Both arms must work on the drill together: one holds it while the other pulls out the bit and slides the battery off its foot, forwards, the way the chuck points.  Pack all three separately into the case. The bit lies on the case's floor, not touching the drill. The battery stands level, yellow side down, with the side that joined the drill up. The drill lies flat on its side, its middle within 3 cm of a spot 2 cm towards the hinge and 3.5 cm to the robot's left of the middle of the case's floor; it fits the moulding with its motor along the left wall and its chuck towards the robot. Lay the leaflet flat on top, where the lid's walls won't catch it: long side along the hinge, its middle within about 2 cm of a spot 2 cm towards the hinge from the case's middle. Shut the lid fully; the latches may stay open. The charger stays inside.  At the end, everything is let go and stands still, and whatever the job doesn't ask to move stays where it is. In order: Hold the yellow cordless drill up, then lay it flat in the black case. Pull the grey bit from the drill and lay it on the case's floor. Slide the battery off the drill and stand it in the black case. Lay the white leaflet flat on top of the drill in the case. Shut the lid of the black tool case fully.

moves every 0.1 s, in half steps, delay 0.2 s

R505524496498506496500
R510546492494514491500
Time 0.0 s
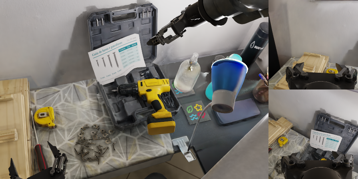C554 R530634392455583534561501579090e649589389 L457672325451531581585498552089e541648190

R513568485492516487490
R512576482490516486490e461500522
R510566485493512488493e469492517
R510558492496514488492
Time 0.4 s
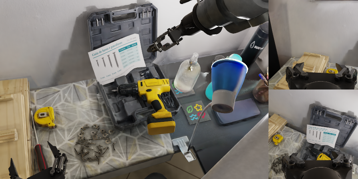C554 R532641392462585535568500573088e646590391 L457672325451531581585498552089e541648190

R513564492495518487493
R512568486492516487495
R513572485490514486492e460498516
R515574486490518486493e457492517
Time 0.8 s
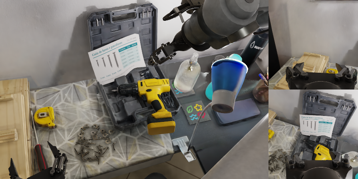C554 R535656390475590535577497563076e638590395 L457672325451531581585498552089e541648190

R511564491493516488495
R511564491495516487493
R515572488493518486494
R513570487493516486495
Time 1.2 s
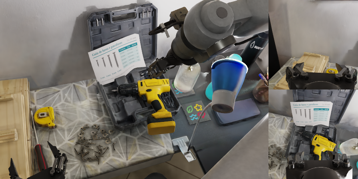C554 R537668388485594532583495555069e631591398 L457672325451531581585498552089e541648190

R514570490493514488493e456494511
R513572492493514488494e459492511
R514564497495512489500
R508560503496508492500
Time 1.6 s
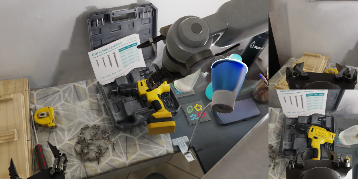C554 R540681386497596528589490545062e623592400 L457672325451531581585498552089e541648190

R508556503497506493500
R508550503498506496500e475492505
R506542499e477484506
R505520506501502496500
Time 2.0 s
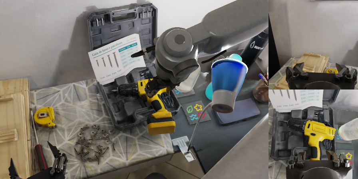C554 R542694386504597525591486538058e617594401 L457672325451531581585498552089e541648190

R502514508
R497516508
R501520506
R503518502e491488503
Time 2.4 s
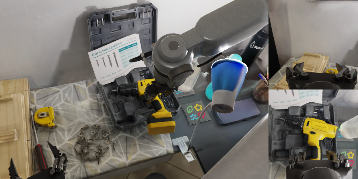C554 R543699387506597525592485537058e614592401 L457672325451531581585498552089e541648190

R502514501e489484502
R501508506
R498510506
R499512504
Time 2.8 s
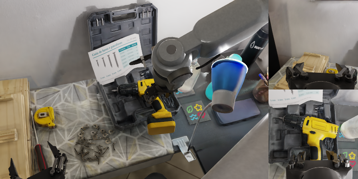C554 R544702387507597524592484537058e613591402 L457672325451531581585498552089e541648190

R501510503
R502506501e494490501
Re494490501
hold
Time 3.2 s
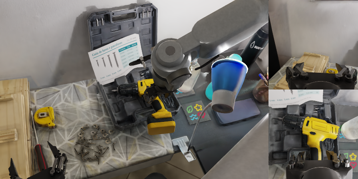C554 R544704388506597524592485537058e612591402 L457672325451531581585498552089e541648190

hold
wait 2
R501514503
R503528507
R505534506
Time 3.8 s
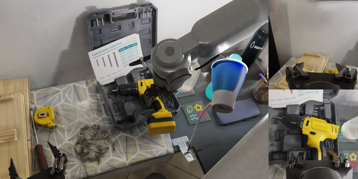C554 R543704388506597525592485537058e612591402 L457672325451531581585498552089e541648190

R508532503500498500500
R506526502
R507522500
R506516502
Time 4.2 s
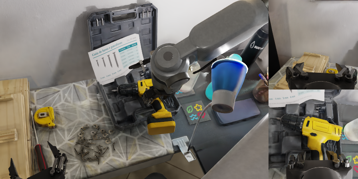C554 R543710389505597525592485537058e611592402 L457672325451531581585498552089e541648190

R504514501
R502512501
R502514501
R504514501
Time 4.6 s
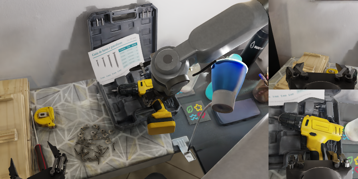C554 R544712390505597525592485537058e611593401 L457672325451531581585498552089e541648190

R506514499
R506512499e494498501
R503508499498500499460
R503504499498500499460
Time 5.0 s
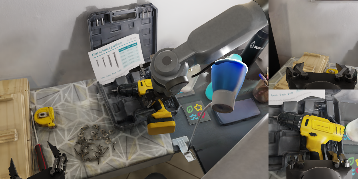C554 R544714391505597525592485537058e611594401 L457672325451531581585498552089e541648190

R506504502501500498460
R506502499500500500460
R504502498500500500460
R504502498498500499460
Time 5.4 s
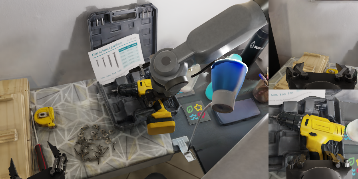C554 R544715391505597525592485537043e610594402 L457672325451531581585498552089e541648190

R503502499
R504502498
R504502498
hold
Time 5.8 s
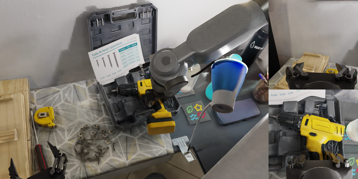C554 R544715391505597525592485537043e610594402 L457672325451531581585498552089e541648190

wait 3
R503492499 L508498513494508501500
R503484499 L515496527491516503500
R501466503 L521488543488522504490
R492448509 L528490551485526504490
R479432520504496505490 L531484557484530506487e389514514
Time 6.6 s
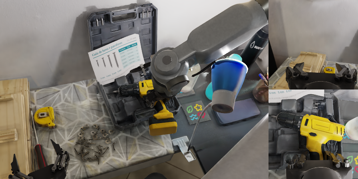C554 R546714389507597523591484538043e611593402 L459673328456535583589501546088e535649190

R471426524504494508490 L531486557482532505492e377512521
R469436527502488511490 L531486557481532506489
R469448532500482514490 L531486557482532505492
R465460537499474519490 L530488559482532505489
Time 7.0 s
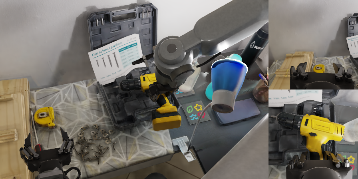C554 R546706390507597523590484540043e614589402 L464672338471544585595508529075e517652193

R466466540500470522490 L526494554480532508492
R469472539500470522490 L527498552479532510489
R471474539499470519490 L527496552480532508492e333376592
R469474539499470519490 L525494553480532508489e363378605
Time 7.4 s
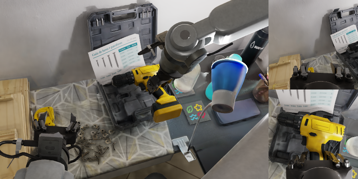C554 R540700394493598520582495557043e624585400 L471669349489554584599512506062e476639199

R468472544500470522490 L521494555480530508492
R470472545500470522490 L521492555480530508489
R471472543499470519490 L521492555480530508492e435388620
R469472542499470519490 L519492554480530508489
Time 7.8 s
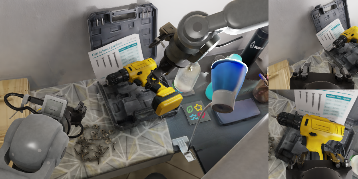C554 R535697398475596511563507577043e635583396 L480668361507566575597514478048e447614222

R466470542498472521490 L518494556480530508492
R470470540500476517490e507476497 L518496556481530506489
R472472537502480516490e497470501 L517494557481530506492
R475474529503490509490 L515502553484524506491e509430608
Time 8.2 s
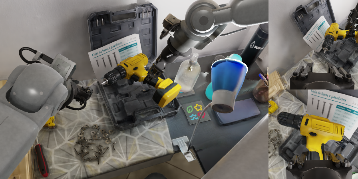C554 R532696403464593500543517589043e641583394 L487667372520576561588513455036e438595246

R478478519503498507490 L511506551488518507494e515438595
R479480510504500505490 L503510528492510504500
R479482505504498505490e488476504 L501516520496504502500
R479480505503498507490e485470504 L502522518497502501500
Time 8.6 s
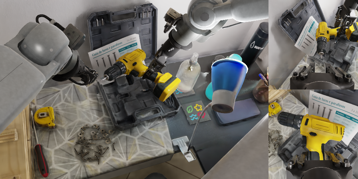C554 R532694406461592497537518591043e641579394 L491667381527583549579510440026e439583266

R479478505503498507490 L510524517e514470541
R483484508 L507520514497502501500e513458538
R492492504 L498514511
R497496501e482472505 L499512509
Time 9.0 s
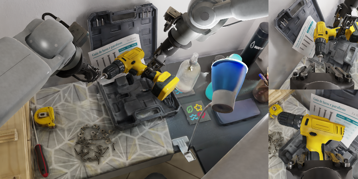C554 R530693406459591498536518591043e639576395 L493671385528584547578508438025e441580272

R498500499e479466505 L501512506e509476518
L504512505e510468521
R498498503 L497508505
L497508505
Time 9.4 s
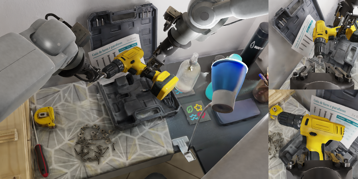C554 R529692406459591498536518592043e638573395 L494673386528584546577508437025e443576277

Re481470504 L501510506e509480516
Re481472504 L502508504e509478516
R503500502 L497502501
L494498501
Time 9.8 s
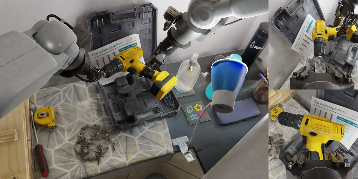C554 R529692406458591498536518591043e636571395 L494675387528584546577508437025e444573279

hold
hold
hold
hold
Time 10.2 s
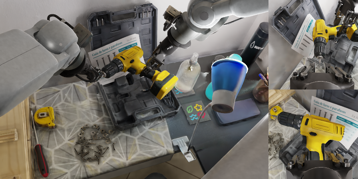C554 R529692407458591499536518592043e635570395 L494675387528584546577509437025e445572280

hold
hold
hold
L502508504
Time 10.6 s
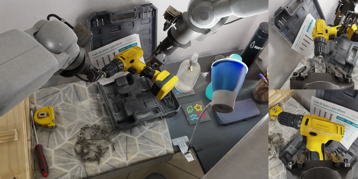C554 R529692407458591499536518592043e635569396 L494675387528584546577509437025e445572281

L506516509
L510524510
L512522508e512492525
L507518507e513486523
L501514506
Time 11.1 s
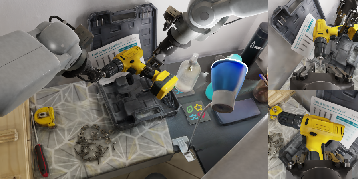C554 R529692407458591499536518592043e635569396 L495677389528584546578509438025e446573282

L501514506
L505514506
L508516506e510498517
L505512503e509492516
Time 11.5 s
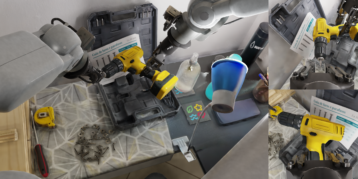C554 R529692407458591499536518592043e635569396 L495680390528584546578509438025e447572286

L502506501501500503475
L499500502501500503475
L503500499500502500485
L503500499500500500495
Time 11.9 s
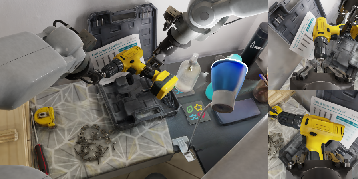C554 R529692407458591499536518592043e635569396 L496682391527584547578509438010e449571288

L503500499500500500495
L503500499500500500495
hold
hold
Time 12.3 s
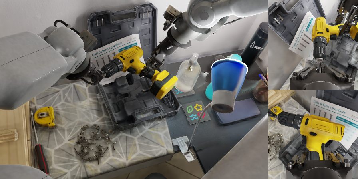C554 R529692407458591499536518591043e635569396 L496682391527584547578510438005e449571287

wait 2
L496498495
L491496489
L488496485
R502500504 L486496485
R504502508 L485496487
R504502508 L485498490
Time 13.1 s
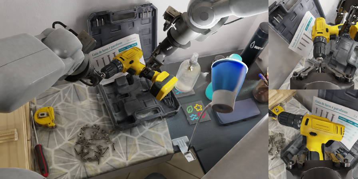C554 R528692405458591497535519592043e635569396 L496681389528584547577509437005e448571286

R502502504 L488498489e501482496
R497498491 L492498487e501482496
R497498491 L491498489
R496498495 L497500493
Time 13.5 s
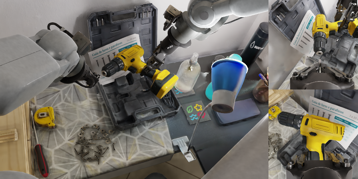C554 R529692408459591499536517592043e635569396 L493681387527584547578509438005e447569284

L498502496
hold
hold
hold
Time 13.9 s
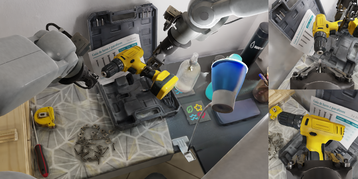C554 R529692407458591499536518592043e636569395 L493680386527584547578509438005e447568283

R499482504502496504490 L513510487504500493495
R499466509506492509490 L529516476512498486495
R499448516510492514490 L545530458513498480495
R502440518510490517490e554490471 L555534451516498477495
R501456513508494513490e535486480 L540526462510498482495
R500454517510494514490 L542528463508498484495
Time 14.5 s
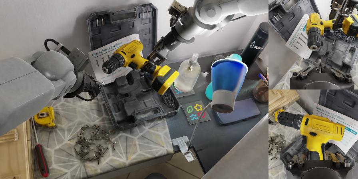C554 R529685408453588500529516594043e641570393 L498683382535576555579507439005e443574277

R500446517512490515490 L552524470515498481495e486562459
R500452514508492513490 L545528465508498484495e489558463
R499452516507494514490 L550526480506500487495
R500446514509490516490e545516470 L560522500508502491495
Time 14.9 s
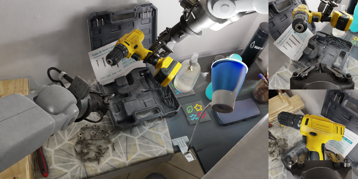C554 R529676410445583502521512597043e650570388 L507689375543567561581503441005e440583270

R500454514507494514490e537512474 L555526494503502492495
R496452517510494514490 L554524505499502497495
R497452515510492514490 L557524519499502502495
R497450512507492514490 L566524523496504502495
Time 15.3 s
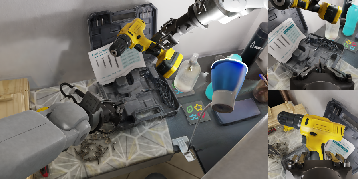C554 R529668412438578502514509599043e658573383 L517693374547562563580500440005e441591271

R498458513507494512490 L562526523496502502495e524540543
R498464513507496512490 L560524529496502502495e528544541
R497466515507498512490 L565526525496504502495
R495476511504500508490 L563524528495504504495
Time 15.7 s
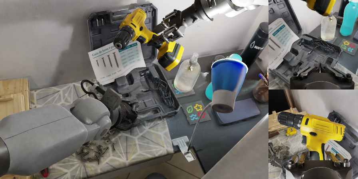C554 R529660414432573501507505600043e663579379 L529698378547564561579500439005e446597281

R494484508 L561526527495502504495
R497492505 L560526529495502504495e537546537
R498492503 L560532526495502504495e541554533
R498492503 L557532527496502502495
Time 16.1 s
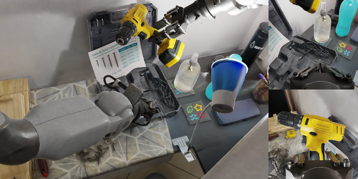C554 R529657415429571502507503600043e666582377 L542703383547567557577501436005e453603290

R496492502 L549528524496504502495
R496494502 L530530520495502504495
R497496501 L519530515495502504495e525542505
L515528510e521546495
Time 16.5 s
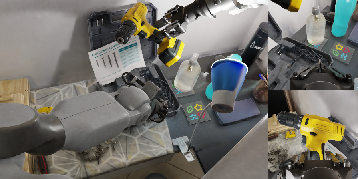C554 R529657415429570503507503600043e666582376 L553709388547570554575500434005e461611297

L513522509497500501495
L508514506
L507512504
L502516501499502502495e508524491
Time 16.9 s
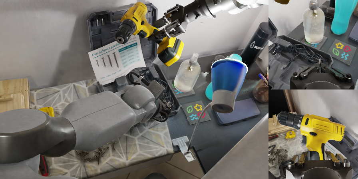C554 R529657415429570503507503600043e666582376 L556714390546572552575500433005e465617298

L502514501e508526491
L503512502
L501512503497500501495
L502512501
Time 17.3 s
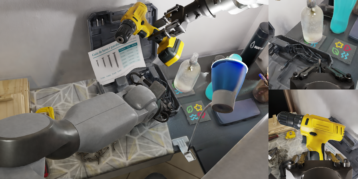C554 R529657415429570503507503600043e666582376 L556716390546573551574500432005e466620298

L503510502
L500508500499500502514e504516493
L501504498499500502506e503514492
hold
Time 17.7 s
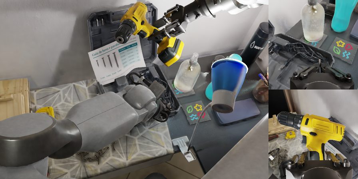C554 R529656415429570503507503600043e666582376 L556718391546574550574500432006e467621298

hold
hold
hold
hold
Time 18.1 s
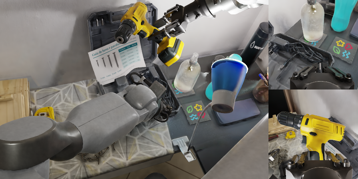C554 R529656415429570503507503600043e666582376 L557718391546574550574500432011e468622297

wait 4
L495482497506496495500
L488466492511492491500
L483454486511488483500
L486444485509486480500e464520432
L486442488501486477509e471520437
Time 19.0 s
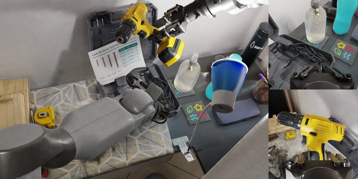C554 R529656415429570503507503600043e666582376 L555715390546571554576500435011e465623294

L488442492494486474509
L488444499489486471515
L484448502486486471510
L483452500485486473514
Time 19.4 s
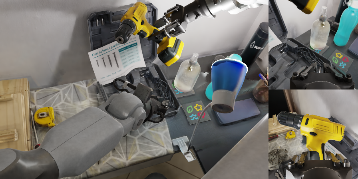C554 R529656415429570503507503600043e666582376 L551703388552562560582485444020e458626281

L484450502484486474509
L484450502482486473514
L484448502483486472510
L483450500485486473514
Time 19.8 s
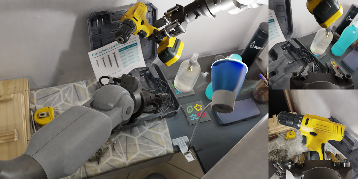C554 R529656415429570503507503600043e666582376 L548693388557558558582463457035e455625276

L484452502485486473509
L484450502483486472514
L482450502483486472510e483480489
L482450502485486473514e482474490
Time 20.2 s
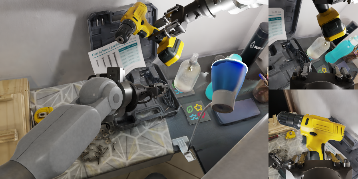C554 R529656415429570503507503600043e666582376 L545683387563553557576442471051e453625271

L482452502485486475509
L483454503484486474513
L485450504484488474509
L497454512487490479510e491478506
